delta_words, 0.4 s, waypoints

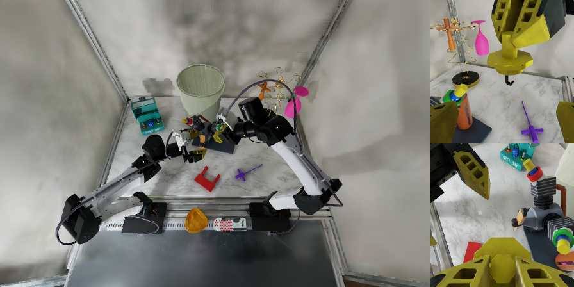R 38 600 405, -66 67 32, 44 0 90, 17. L -38 637 383, 94 0 34, 34 0 -94, 78. Camera 952, 2 86 51, 100 -2 0

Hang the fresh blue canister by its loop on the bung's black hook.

R right 2 up 1 away 17 cw 20 close 17 L left 5 up 2 away 12 tipnear 1 ccw 18 close 9
